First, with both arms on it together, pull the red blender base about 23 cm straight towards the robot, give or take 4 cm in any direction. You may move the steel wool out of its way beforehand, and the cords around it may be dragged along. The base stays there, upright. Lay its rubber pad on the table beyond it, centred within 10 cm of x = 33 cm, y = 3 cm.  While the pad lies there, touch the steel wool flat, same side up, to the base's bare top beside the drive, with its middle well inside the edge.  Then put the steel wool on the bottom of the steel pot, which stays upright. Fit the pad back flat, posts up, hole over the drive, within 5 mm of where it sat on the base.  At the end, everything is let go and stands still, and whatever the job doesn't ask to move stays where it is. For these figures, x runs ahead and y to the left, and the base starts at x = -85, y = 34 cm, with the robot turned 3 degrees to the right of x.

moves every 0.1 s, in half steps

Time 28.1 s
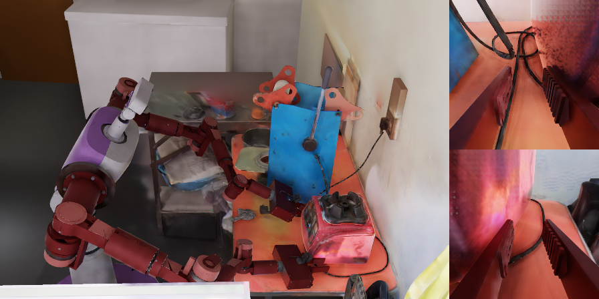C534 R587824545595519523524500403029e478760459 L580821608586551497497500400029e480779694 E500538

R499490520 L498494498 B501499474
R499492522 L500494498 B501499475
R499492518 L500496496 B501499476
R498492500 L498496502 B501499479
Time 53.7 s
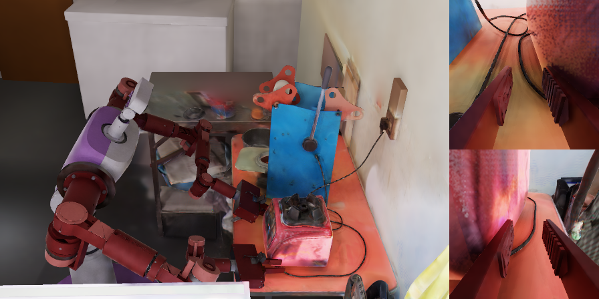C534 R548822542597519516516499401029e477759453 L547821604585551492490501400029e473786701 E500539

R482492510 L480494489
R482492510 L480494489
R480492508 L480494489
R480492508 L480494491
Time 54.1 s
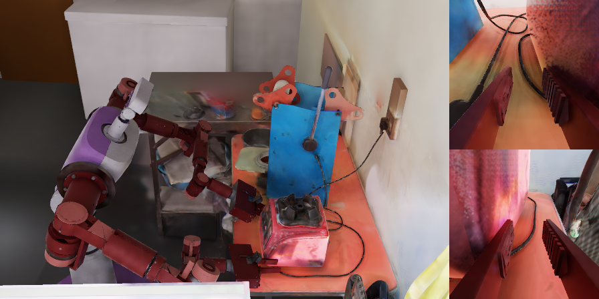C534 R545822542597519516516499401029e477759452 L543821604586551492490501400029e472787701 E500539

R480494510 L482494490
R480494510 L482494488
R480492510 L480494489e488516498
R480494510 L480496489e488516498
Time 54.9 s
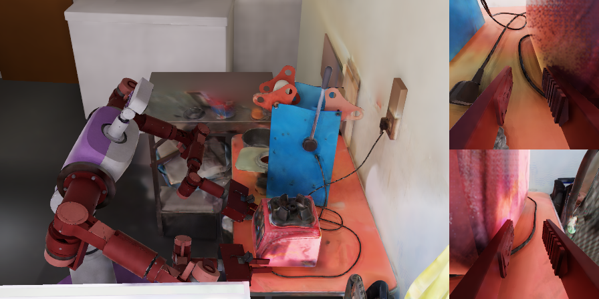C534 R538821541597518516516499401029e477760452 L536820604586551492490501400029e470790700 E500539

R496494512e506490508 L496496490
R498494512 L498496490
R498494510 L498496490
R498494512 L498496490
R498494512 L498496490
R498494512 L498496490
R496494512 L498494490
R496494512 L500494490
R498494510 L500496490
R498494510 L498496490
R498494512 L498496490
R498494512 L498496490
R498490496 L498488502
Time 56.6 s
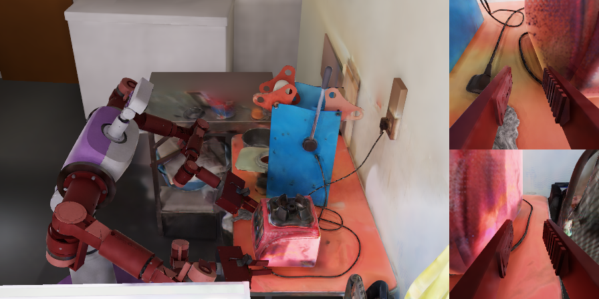C534 R537816535595522521521499402030e474749444 L529815608579560488484501401041e470788705 E500539

R523428459485482540500e470304427 L402468508511510552540e515496470
R526394481483478546540e457262451 L390466491509514556538
R522382499479476550540 L392466487511514556520
R510364508479478546539 L408470482509510548505
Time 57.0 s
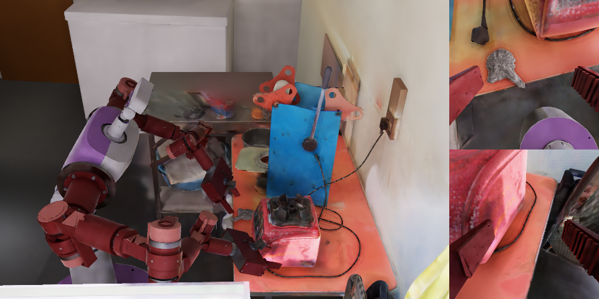C534 R540799532577557529538496408078e465707435 L506808607548587489475501403090e475786696 E500539

R488360514479478551520e409276550 L426472486509508540500e516498432
R484352514479482545505e417334542 L450482491507508526500e507502452
R482380520489486534500e441398525 L476492495502504512500
R473368529491484538500e456438513 L482492496502502510500
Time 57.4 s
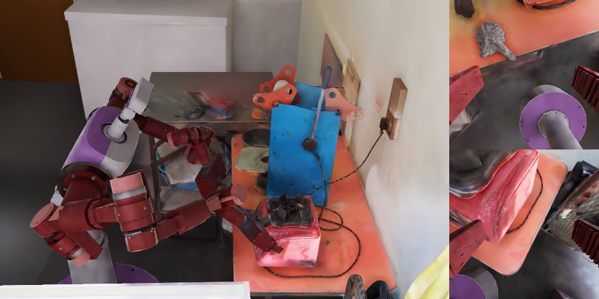C534 R536780533555579527550495413091e454682440 L497806605531595491471500404090e477785687 E500539

R473382523489486536500 L486494498500502506500
R472406517489488532500 L496496498
R482438508490492520500
R488460508496494512500
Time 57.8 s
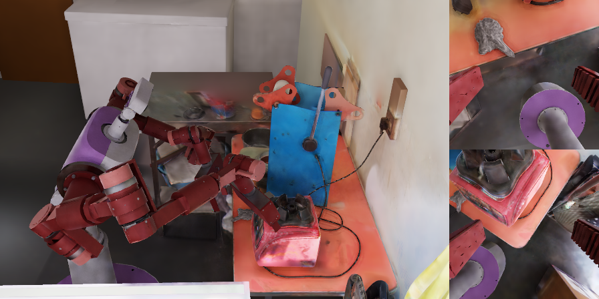C534 R532763535536590525557500418091e453678443 L496805605529595491470500405090e477785686 E500539

R492480504498496506500
R500492502
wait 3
B505498506
B509496511
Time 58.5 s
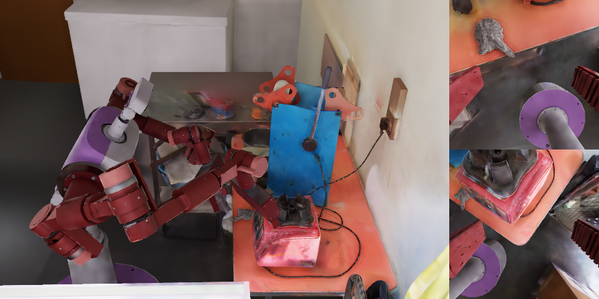C534 R532761536534590525558501418091e454678444 L496805605529595491470500405090e477785686 E500539

B514494515
B517493518
B518492519
B518492519
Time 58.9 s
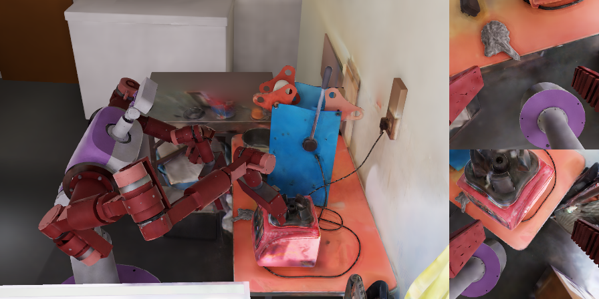C534 R537761540534590526560501420091e462678445 L499805608530595492473500404090e478785688 E500539

B518492519
B518492519
B518492519
B518492519
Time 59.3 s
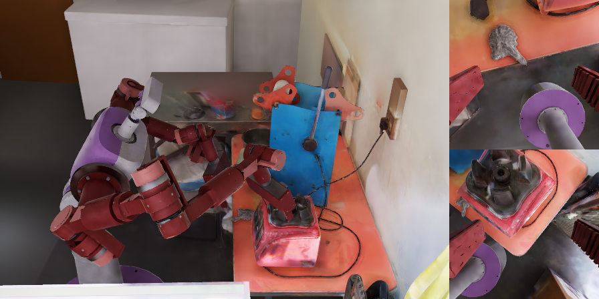C534 R543761544533590527563501422091e471678447 L502805610530595493477500403090e478785690 E500539

B518491519
B518491520
B518491520
B518492520
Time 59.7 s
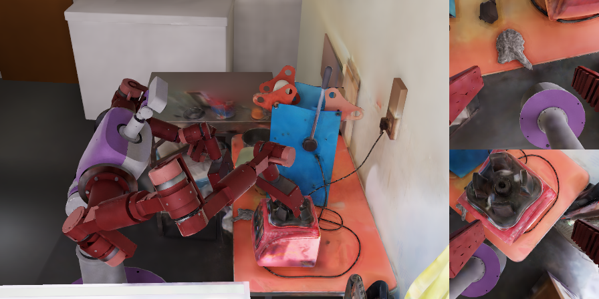C534 R549761548532590529566501425091e481678448 L506805613530595494480500402090e479785692 E500539

B518492520
B518492519
B518492519
B518491519
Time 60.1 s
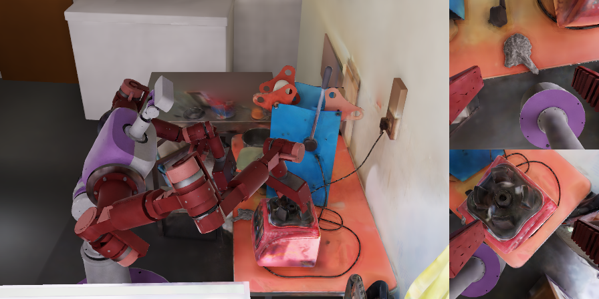C534 R554761553531590530569501427091e490678451 L509805616530595495484500401090e479785694 E500539

B518491519
B518491519
B514494514
B509496509
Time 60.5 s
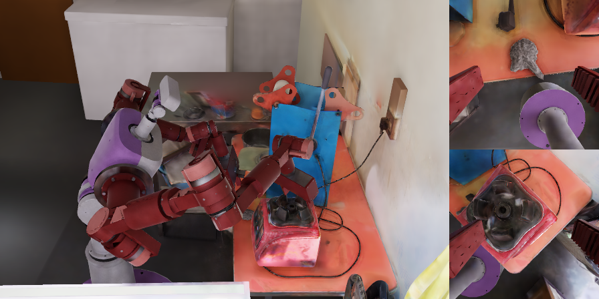C534 R560761557530590531571501430091e498678453 L512805619531595496487500401090e480785695 E500539

B505497505
hold
hold
hold
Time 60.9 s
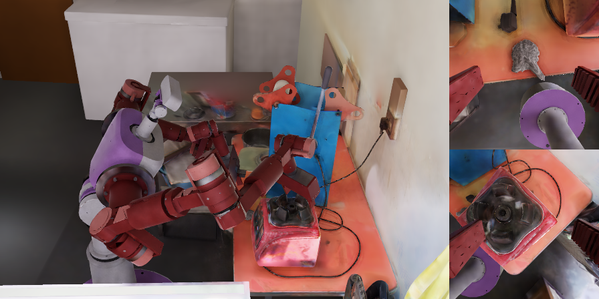C534 R560761558529590531571501430091e500678453 L512805620531595496488500401090e480785696 E500539

hold
hold
R501512504500500500460 L506512499
R505524507500502500460 L512528500
R508540511500502500469 L522550499
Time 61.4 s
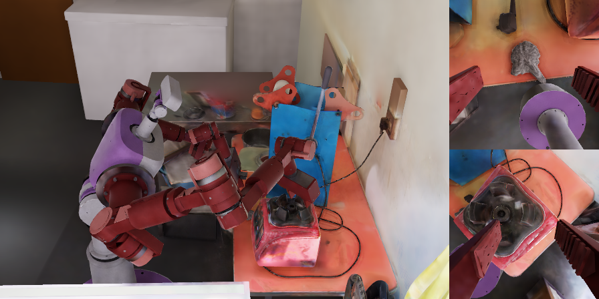C534 R561766560530590531571501429046e502679455 L515811619531595496488499401090e478787697 E500539

R510550514500502500483 L531564499
R508542511500502500493 L531570499502502500500
R507534509 L531574499
R503516505 L524556500
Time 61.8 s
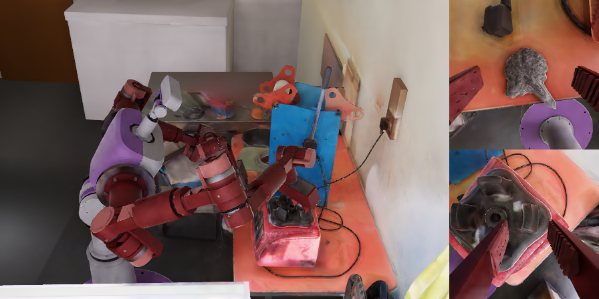C534 R562773561529591530570501429040e505681458 L521824619531595496487500401090e474790700 E500539

R500504502 L518538501
L508518501
L502504502e492510499
Le494508497
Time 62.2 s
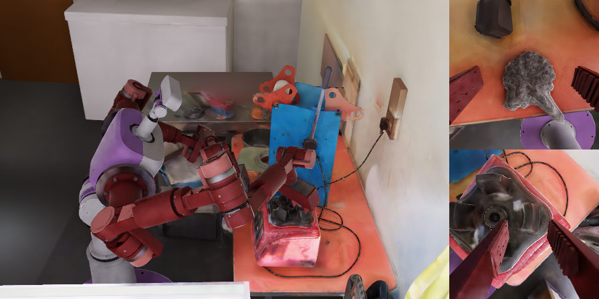C534 R562774561529591530570501429040e505681458 L523828619531595496487500401090e473792700 E500539

hold
hold
hold
R506506503 L500510500500502500500
R511514508 L498520498
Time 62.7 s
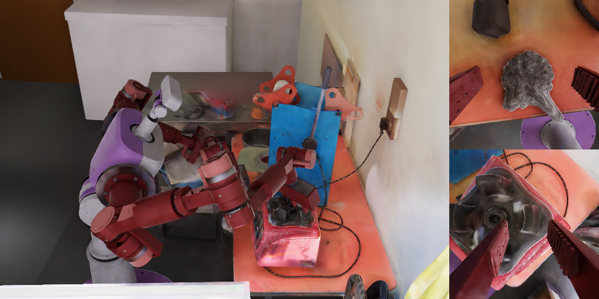C534 R563774562529591530570501429040e506682459 L523829619531595496486500401090e472793700 E500539

R511518508 L498520498
R507520507 L498516500
R507520507 L500510500
R507518507 L500506500
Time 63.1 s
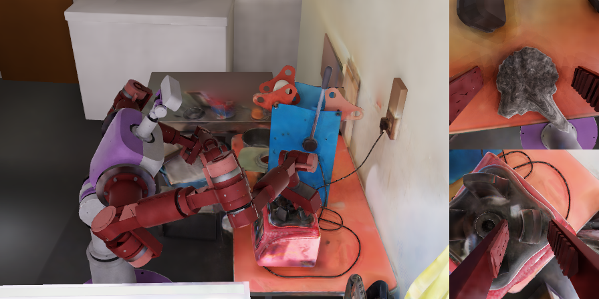C534 R565779564529591530570501429040e508684461 L522832619530595496486500401090e471794701 E500539

R507518507 L500506500
R505516507 L500506500e490512496
R503508505498500500471 L500504500500500500460e490510496
R502502502498500500471 L500500500498500500460
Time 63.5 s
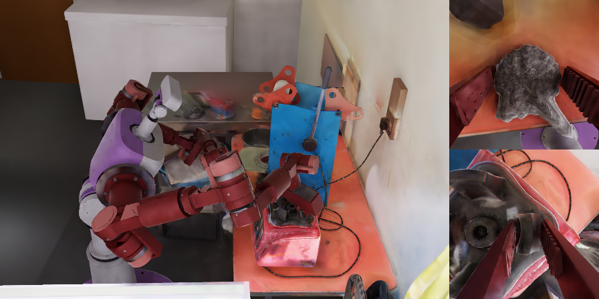C534 R566781564530591529570500429025e509685462 L522833619530595496486500401062e470796700 E500539

R500498502500500500487 L502498502500500500478
R500498500502500500487 L500498500500500500490
R500498500500500500487 L500498500500500500491
L500500500500500500491
L502498500
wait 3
R500482500 L500492500
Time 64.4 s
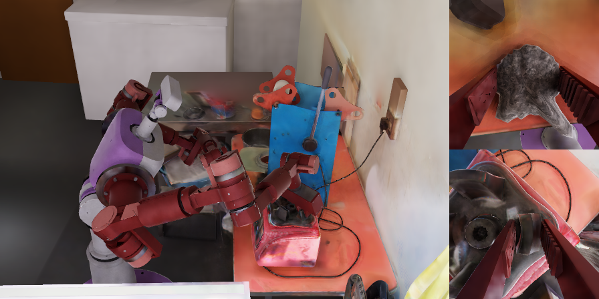C534 R566781564530591529570500429025e509684463 L522833619530595496486500401056e470796700 E500539

R500466500 L500486500
R500450500 L500478500
R502438502 L502472500
R527448496502504500490 L504466501
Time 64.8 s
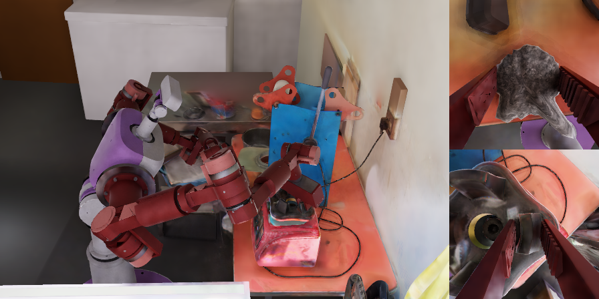C534 R567772564529591529570500429025e507682463 L522829619530595496486500401056e471794699 E500539

R550464490500510500490 L502462498
R582480481500516500490 L505456497
R605494476500518498490 L509452495
R618500474500520498490 L511446496
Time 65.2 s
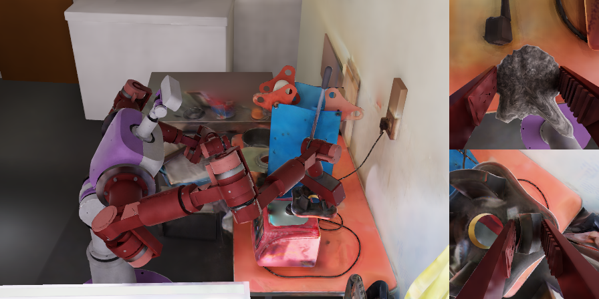C534 R586768560533591526561500421025e511686466 L523820618530595496486500401056e475790697 E500539

R626500473500520500490e536546540 L513438494498502500490e522480477
R619518474500520502490e539554545 L515434492e524476475
R615534476500520500490 L514430490
R582566483500514500490 L516428488498502500490
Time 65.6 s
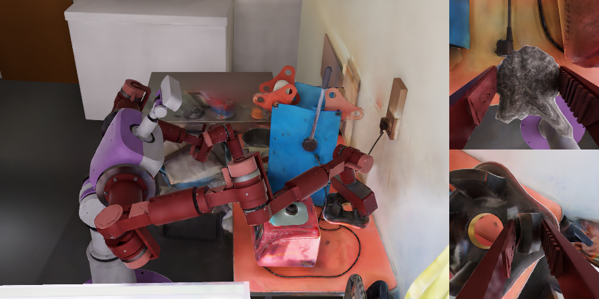C534 R611773554537591521549500413025e518696475 L526806617530595494485499401056e481784692 E500539

R550590492500508500490 L518428487
R523600498 L521430485500504500490
R506608501 L523430481
R500608498 L526434474498502500490
